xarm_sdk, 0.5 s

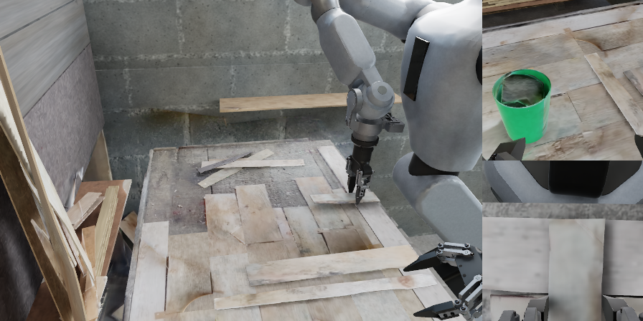R 202 -6 21, 0 0 -100, -11 99 0, 45. L 276 450 155, 79 -21 -58, -24 -97 3, 90. Camera 581 867 639, -6 -87 -49, -100 6 1
right.set_servo_cartesian([201.6, -5.7, 21.1, 179.7, 0.0, -173.4])
right.set_gripper_position(422)
left.set_servo_cartesian([276.4, 450.0, 154.7, 177.1, -54.6, -11.8])
left.set_gripper_position(850)

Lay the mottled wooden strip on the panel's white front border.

right.set_servo_cartesian([200.3, -5.6, 17.8, 179.8, -0.1, -173.6])
right.set_gripper_position(322)
left.set_servo_cartesian([276.3, 449.7, 154.5, 177.1, -54.5, -11.8])
